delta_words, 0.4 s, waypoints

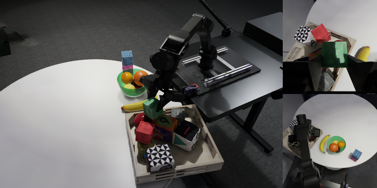R 46 614 605, -33 84 -43, -61 16 77, 42. Camera 741, 0 67 74, 100 0 0

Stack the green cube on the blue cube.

R left 81 up 24 away 124 tipaway 2 cw 10 tipleft 2 close 5
